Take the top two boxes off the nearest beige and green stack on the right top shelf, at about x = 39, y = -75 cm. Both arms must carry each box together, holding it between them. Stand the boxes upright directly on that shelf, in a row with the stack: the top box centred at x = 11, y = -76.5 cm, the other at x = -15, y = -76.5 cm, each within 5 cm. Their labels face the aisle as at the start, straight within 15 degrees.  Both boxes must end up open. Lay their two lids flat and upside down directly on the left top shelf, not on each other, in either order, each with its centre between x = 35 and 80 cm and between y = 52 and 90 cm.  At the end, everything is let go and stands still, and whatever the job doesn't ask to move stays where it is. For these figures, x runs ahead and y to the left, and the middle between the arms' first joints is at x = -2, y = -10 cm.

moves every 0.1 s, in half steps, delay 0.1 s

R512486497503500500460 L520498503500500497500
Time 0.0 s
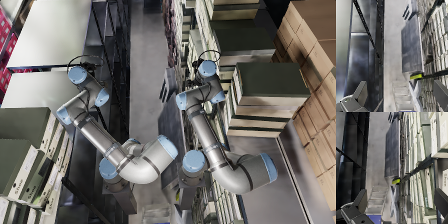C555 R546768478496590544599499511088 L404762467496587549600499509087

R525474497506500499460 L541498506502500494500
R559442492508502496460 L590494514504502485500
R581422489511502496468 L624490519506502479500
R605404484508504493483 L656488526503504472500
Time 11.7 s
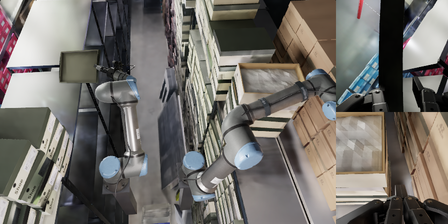C555 R695736434504576565600500494001 L364818564411501546526584547037

L362618513438478528490
L367626512438478528490
L391634507441482525490
L408636505447484523490
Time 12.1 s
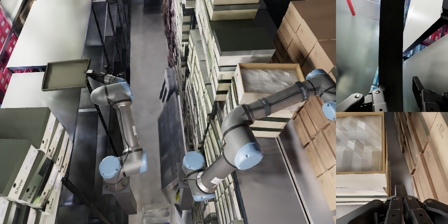C555 R695736434504576565600500494001 L342841566406500533505599514037

L442620501463492515490
L460604500478494509490
L484574498493498502490
L491556498
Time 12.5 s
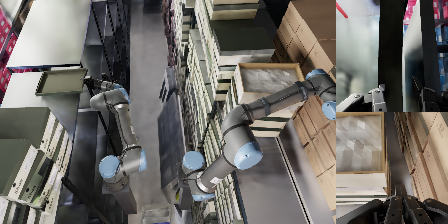C555 R695736434504576565600500494001 L335857566405500530500600500037

L497530498
L497520500
L498508499
L498506499
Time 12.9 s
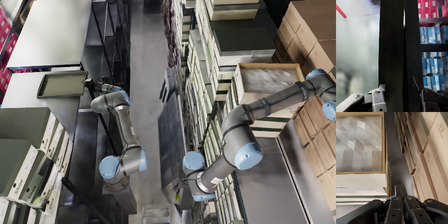C555 R695736434504576565600500494001 L335861566405499530500600501037

hold
hold
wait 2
R500500500500500500539 L498502499498500499524
R500500500500500500539 L498502499498500499524
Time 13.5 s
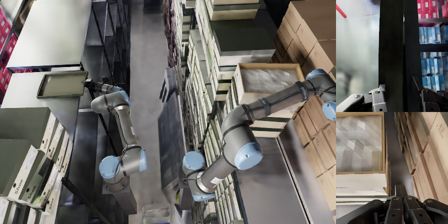C555 R695736434504576565600500494001 L335861566405499530500600501037

R500500500500500500539 L507500500500500500524
R500500500500500500526 L513496503502500501519
R500502507498500499514 L545494504500502497506
R497502513 L569492505496502495500
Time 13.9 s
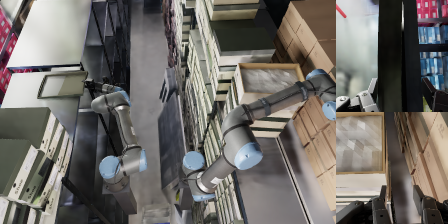C555 R695736434504576565600500494040 L337861566405500530500600500061

R493504535494500501500 L609472503493506482500
R490504550492500501500 L629456503492508474500
R487506566489500502500 L652434492491512466500
R488508569487500500500 L657428489489512464500
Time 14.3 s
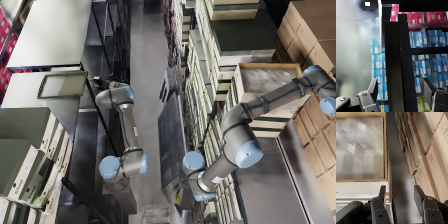C555 R693737441504579561600500494040 L359856566407516534515599494061

R487506573487500500500 L658418477491512463500
R489508574487500500500 L657418472492510464500
R489510574489500502500 L656418463494510465500
R487510573487500500500 L656420461495508466500
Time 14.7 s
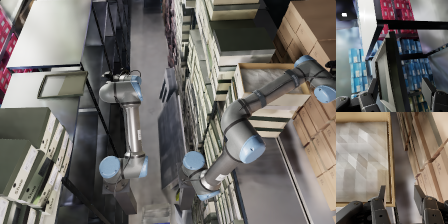C555 R691738454504584555600499494040 L388842561416539539536592487061

R489516560489500502500 L657422456495508466500
R492522550492500501500 L656422453495506466500
R498522529 L656424451497506468500
R499520517 L656424448497504468500
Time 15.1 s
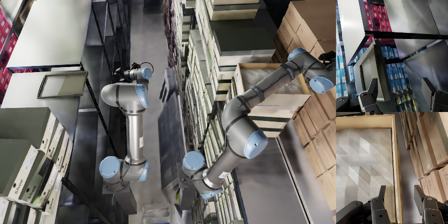C555 R689741464503586550600500494040 L420827552430559540557580482061

R501514506 L654424446497502468500
R499508504 L654422446498502466500
L654420446498502466500
L654422444498502466500
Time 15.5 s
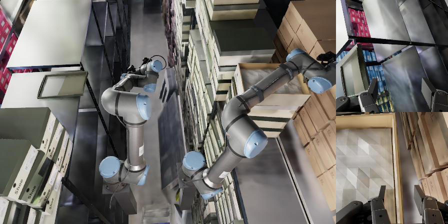C555 R689742464503586550600500494040 L449814542445573540572566479061

L652420442497500468500
L650420441497498468500
L650418441495498466500
L650420438495498464500
